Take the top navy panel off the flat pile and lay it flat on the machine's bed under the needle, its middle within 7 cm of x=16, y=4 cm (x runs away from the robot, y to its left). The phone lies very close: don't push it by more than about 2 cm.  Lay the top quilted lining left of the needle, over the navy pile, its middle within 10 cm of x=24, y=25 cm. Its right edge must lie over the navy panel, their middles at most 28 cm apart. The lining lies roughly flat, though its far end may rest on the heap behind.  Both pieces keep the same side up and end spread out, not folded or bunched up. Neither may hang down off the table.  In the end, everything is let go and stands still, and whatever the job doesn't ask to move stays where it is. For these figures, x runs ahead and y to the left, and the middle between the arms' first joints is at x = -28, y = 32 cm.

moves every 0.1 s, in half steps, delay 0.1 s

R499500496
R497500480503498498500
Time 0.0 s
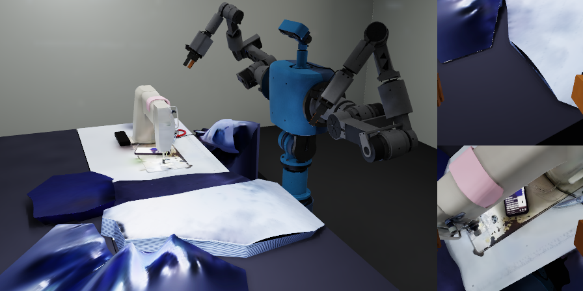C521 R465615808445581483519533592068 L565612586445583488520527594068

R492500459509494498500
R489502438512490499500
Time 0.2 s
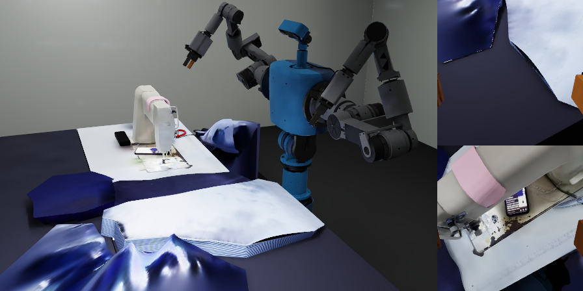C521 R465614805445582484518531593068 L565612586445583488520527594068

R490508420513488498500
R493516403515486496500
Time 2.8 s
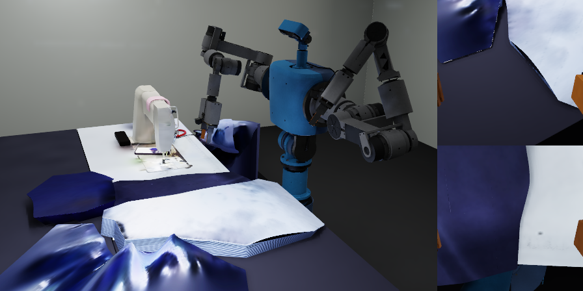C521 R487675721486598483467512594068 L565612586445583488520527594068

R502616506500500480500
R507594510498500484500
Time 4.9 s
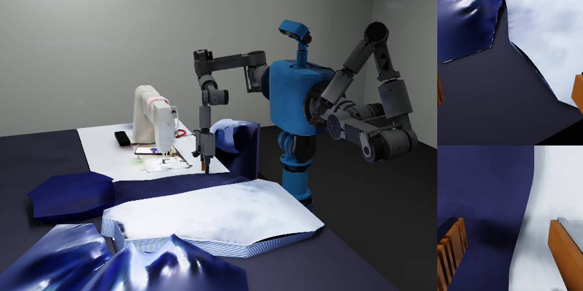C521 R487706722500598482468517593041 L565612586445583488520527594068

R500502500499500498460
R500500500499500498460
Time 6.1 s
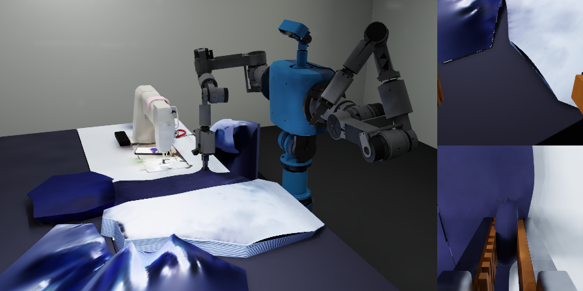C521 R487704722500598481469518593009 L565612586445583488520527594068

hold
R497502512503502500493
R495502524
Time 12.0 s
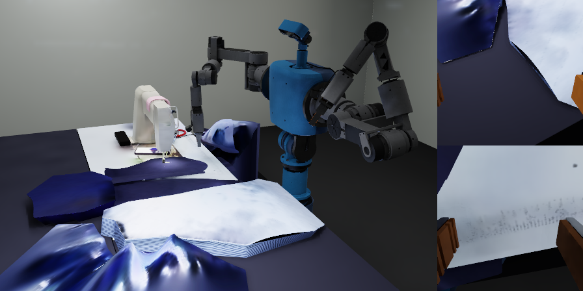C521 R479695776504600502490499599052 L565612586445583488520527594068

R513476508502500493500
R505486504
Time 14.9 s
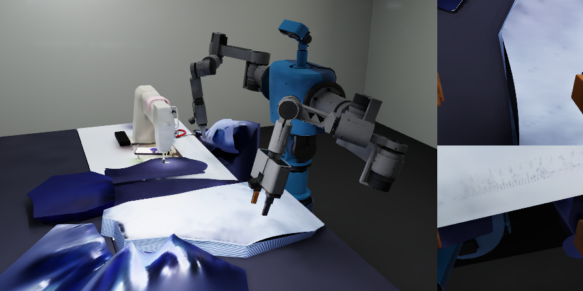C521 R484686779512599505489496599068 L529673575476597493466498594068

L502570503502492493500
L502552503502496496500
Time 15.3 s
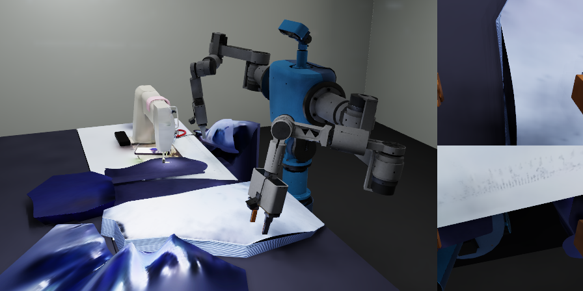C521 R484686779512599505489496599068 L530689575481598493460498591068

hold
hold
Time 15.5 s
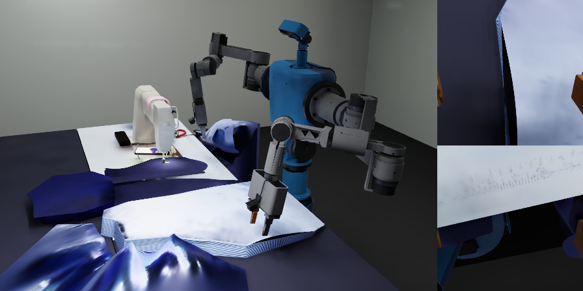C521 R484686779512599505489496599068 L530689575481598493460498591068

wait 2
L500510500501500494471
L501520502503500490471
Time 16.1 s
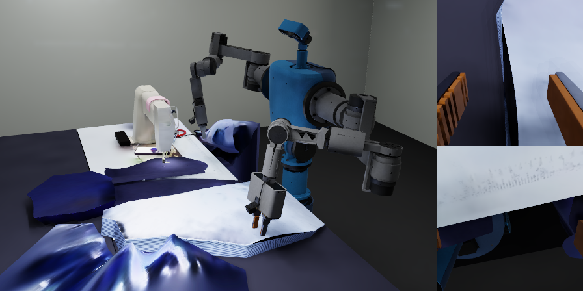C521 R484686779512599505489496599068 L530692575485599494459499591041

L501518502502502493500
L501516502502502493500
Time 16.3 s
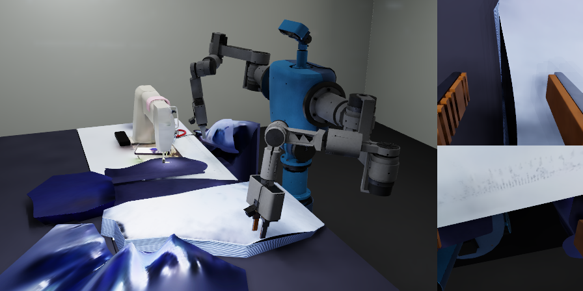C521 R484686779512599505489496599068 L530694576488599496459499591041

L501514502501502494500
L501514502501502494500
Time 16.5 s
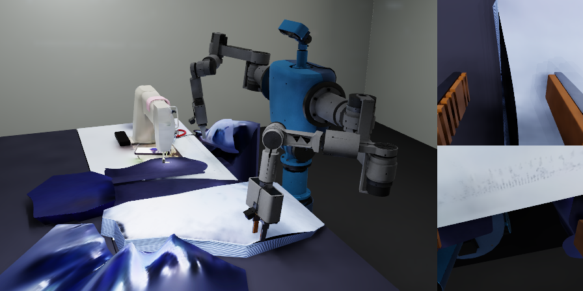C521 R484686779512599505489496599068 L530696576490599496460499592040

L501512502
L500510503502500496500
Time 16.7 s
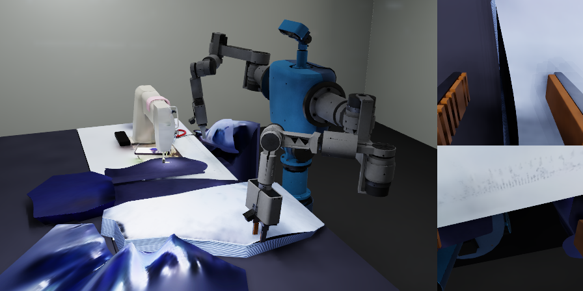C521 R484686779512599505489496599068 L530697576492600497460500592040

L500510503
L501508502502502496500
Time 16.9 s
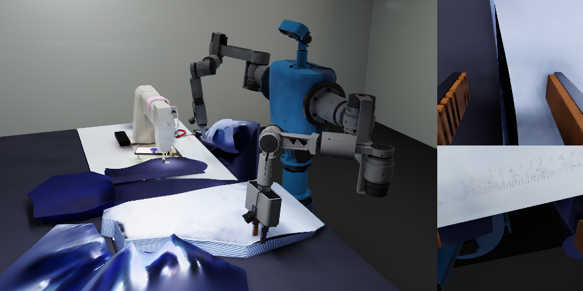C521 R484686779512599505489496599068 L530698576493600497460500592040

L500506500
L500502500500500500460
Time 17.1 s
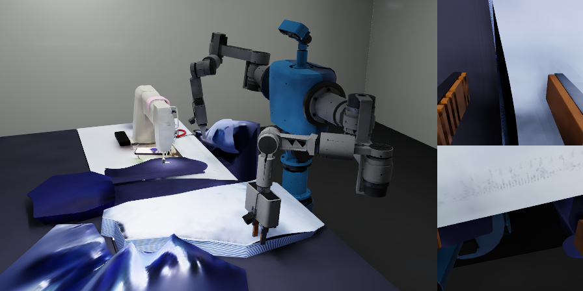C521 R484686779512599505489496599068 L530699576495600498461500592040

L500500500500500500460
L500500500500500500487
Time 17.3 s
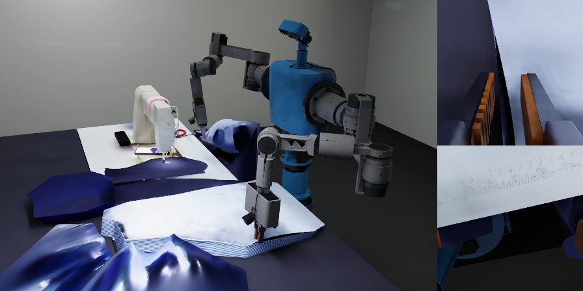C521 R484686779512599505489496599068 L530699576495600498461500592011

L498500501500500500492
L500500500500500500492
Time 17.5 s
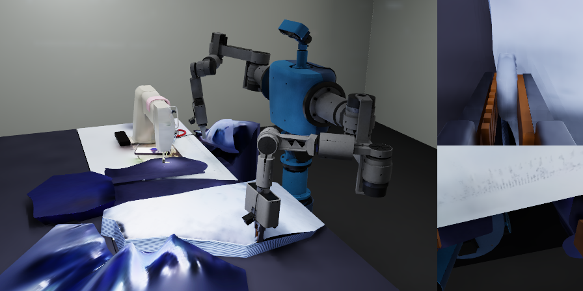C521 R484686779512599505489496599068 L530699576495600498461500592009

L500500500500500500492
L500488500
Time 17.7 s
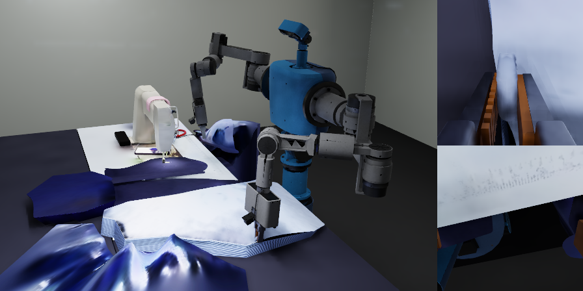C521 R484686779512599505489496599068 L530699576495600498461500592009

L500476500
L500478500
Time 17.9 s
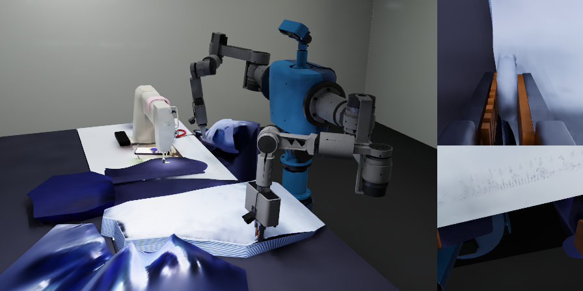C521 R484686779512599505489496599068 L530698576495600498461500592009

L500490500
hold
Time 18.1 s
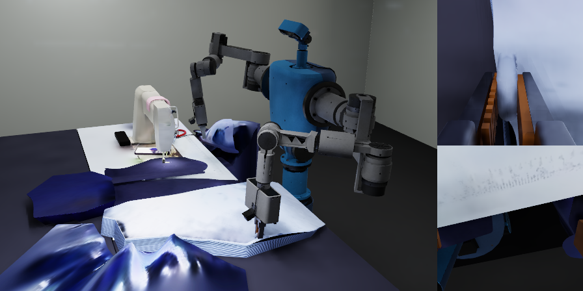C521 R484686779512599505489496599068 L530696576495600498461500592009

hold
hold
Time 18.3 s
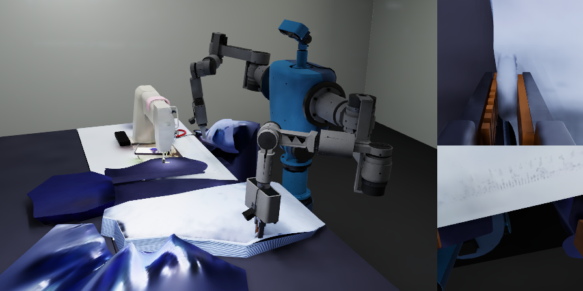C521 R484686779512599505489496599068 L530696576495600498461500592009

hold
L493500510
L484500519503502500493
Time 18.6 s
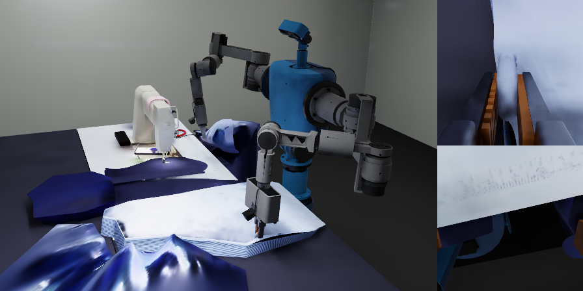C521 R484686779512599505489496599068 L530696576495600498460500592009

L482498523
L484498522
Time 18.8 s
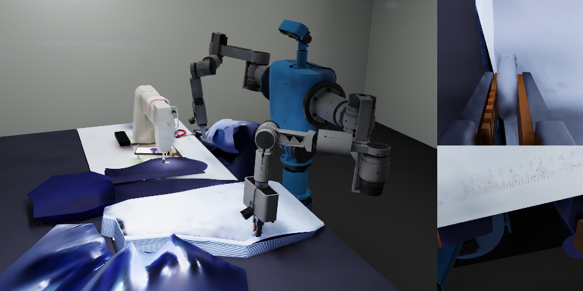C521 R484686779512599505489496599068 L528696579495600499461499592009

L484498522501502502493
L482498523504502502493
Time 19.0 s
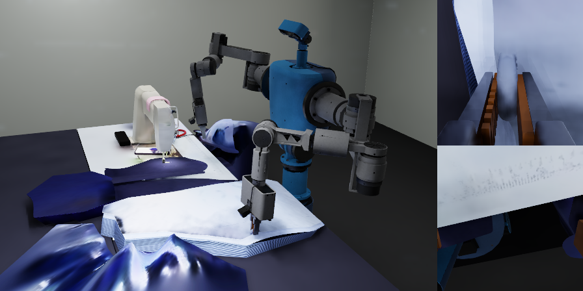C521 R484686779512599505489496599068 L527696580495600499462499592009

L481498522
L483498520501502502493
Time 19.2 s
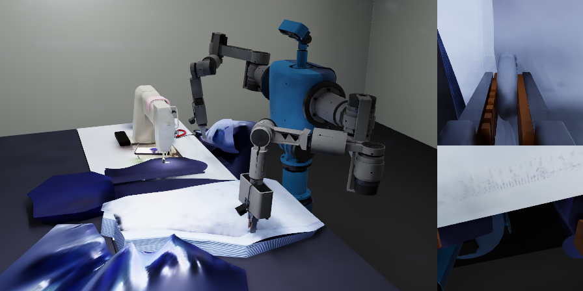C521 R484686779512599505489496599068 L525695583494600501462497593009

L490500513
L491500514503502500493
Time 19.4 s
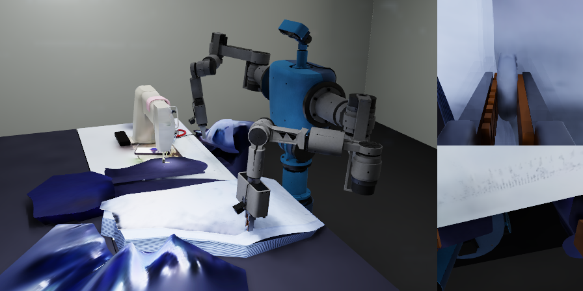C521 R484686779512599505489496599068 L523695585493600501463496593009

L486498521
L482498523
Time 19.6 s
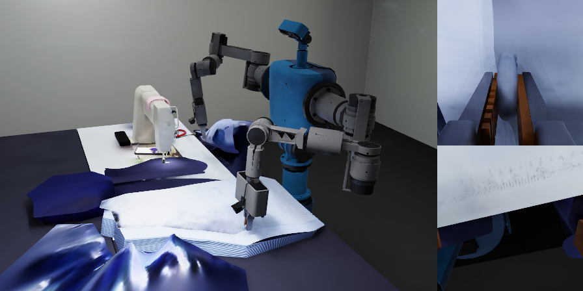C521 R484686779512599505489496599068 L522695587493600502464495593009

L482498523501502502493
L483498520503504500493
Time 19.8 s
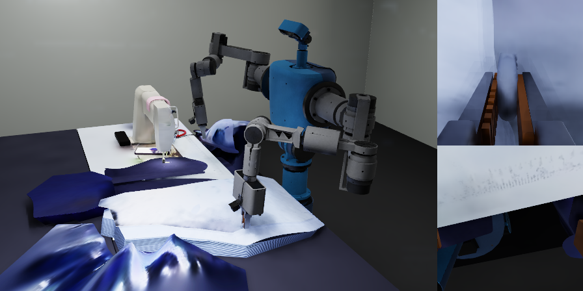C521 R484686779512599505489496599068 L521695589494600502464495593009

L483498520
L482498523503502500493
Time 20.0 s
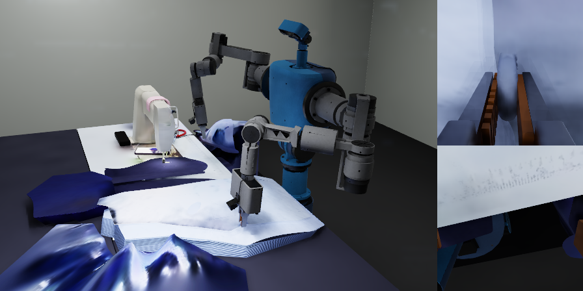C521 R484686779512599505489496599068 L518695592493600504465494593009

L482498523
L490500513
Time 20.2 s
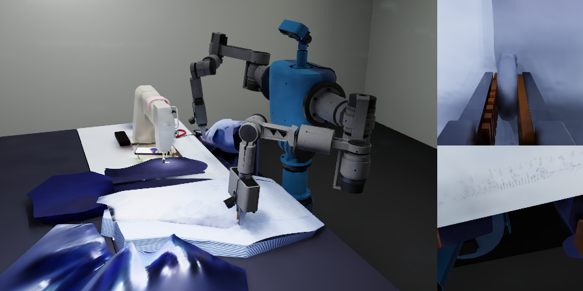C521 R484686779512599505489496599068 L517695594493600505466493594009

L491500514501502502493
L486500521
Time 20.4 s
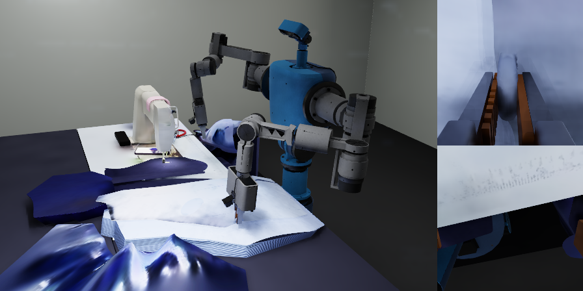C521 R484686779512599505489496599068 L515694596493600505466493594009

L483500520504502502493
L482500523
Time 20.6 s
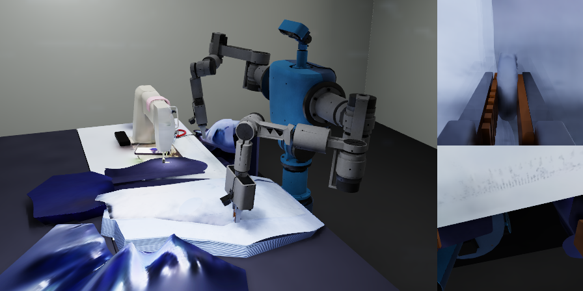C521 R484686779512599505489496599068 L514694598492600506467492594009

L482500523
L482500523501502502493
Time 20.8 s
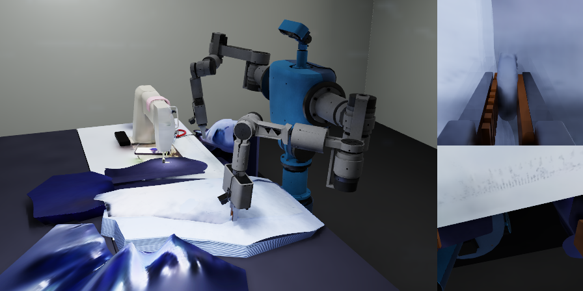C521 R484686779512599505489496599068 L512694600492599507467491594009

L484500522504502502493
L484500522
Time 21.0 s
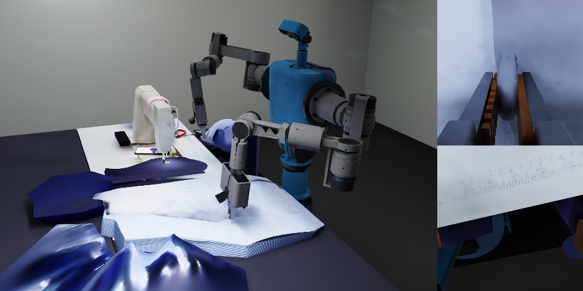C521 R484686779512599505489496599068 L510694603491599508468490594009

L490500513
L490500513501502502493
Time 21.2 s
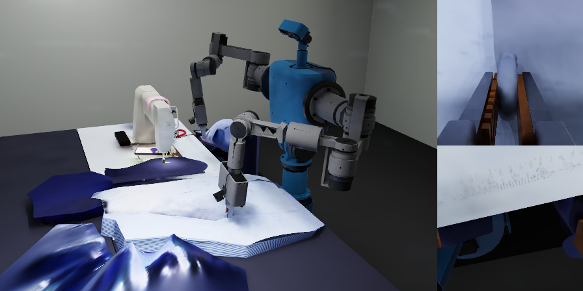C521 R484686779512599505489496599068 L508694605491599509468489594009

L484500519
L482502523503504500493
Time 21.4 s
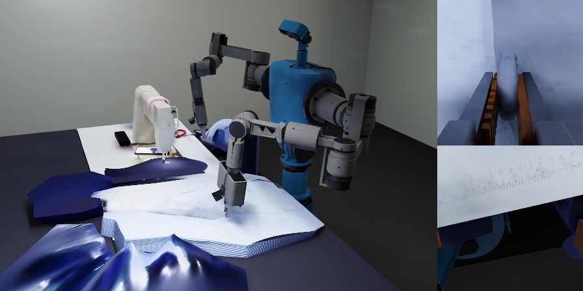C521 R484686779512599505489496599068 L507694606490599509469488594009

L482500523
L484500522
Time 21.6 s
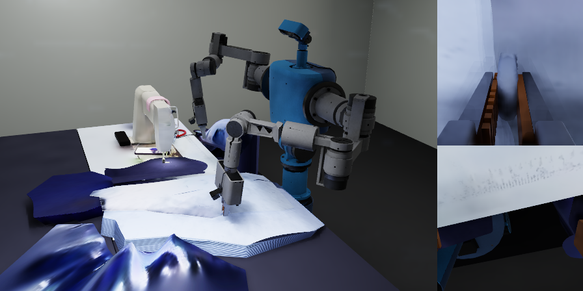C521 R484686779512599505489496599068 L505694609490599510470487594009

L484500522503502500493
L482500523
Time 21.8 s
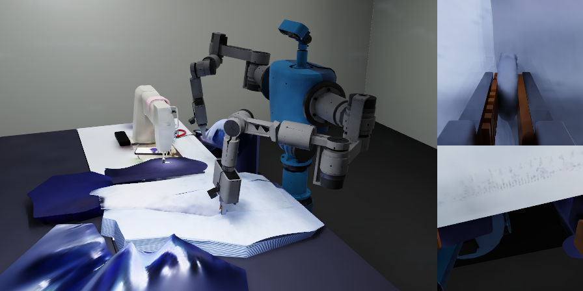C521 R484686779512599505489496599068 L503694611490599511470487595008

L482500523502502503493
L491500514
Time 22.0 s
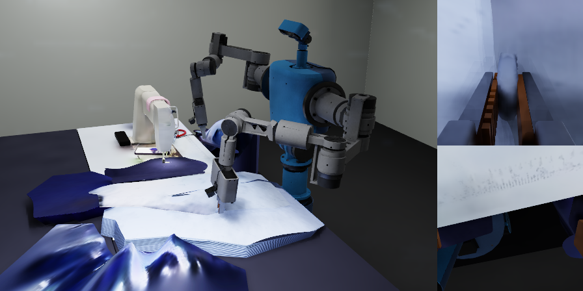C521 R484686779512599505489496599068 L501694613490599512471486595008

L490500513
L484500519503500500493
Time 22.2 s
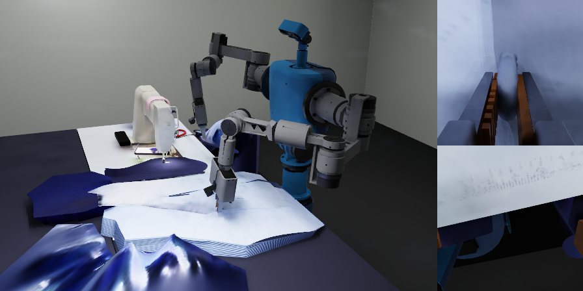C521 R484686779512599505489496599068 L500694615489599513472485595008

L484502522
L484502522501502502493
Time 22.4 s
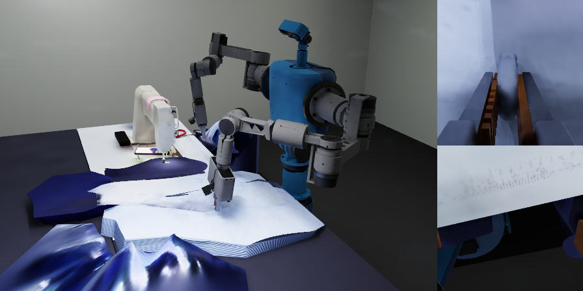C521 R484686779512599505489496599068 L499694616489598513472484595008

L482500523
L482500523503502500493
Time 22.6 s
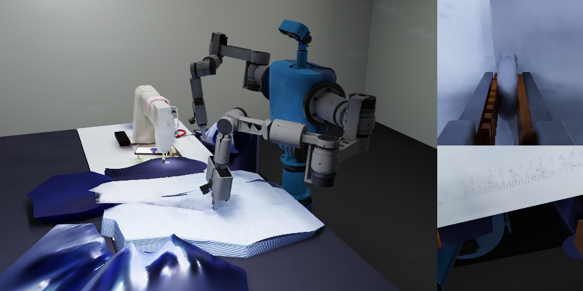C521 R484686779512599505489496599068 L497694620489598514473483595008

L482502523
L484502522503502500493
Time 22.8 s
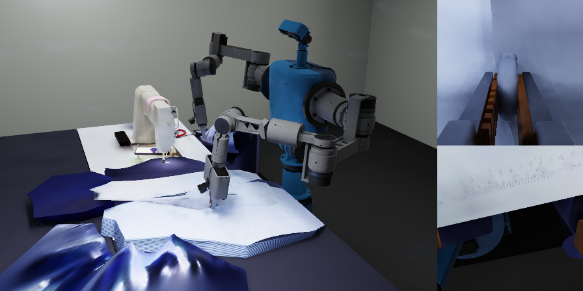C521 R484686779512599505489496599068 L495694621488598515473482595008

L491500514
L491500514
